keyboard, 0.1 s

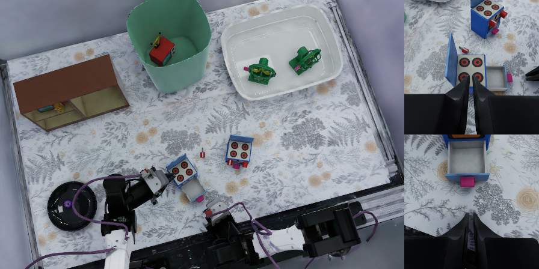R 28 1364 75, -48 52 70, 83 1 56, 6. L -89 1263 174, 79 28 54, 56 0 -83, 4. Camera 1387, 0 97 23, 100 0 0

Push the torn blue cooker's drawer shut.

R> a2 r1 w3 x1 L> x1
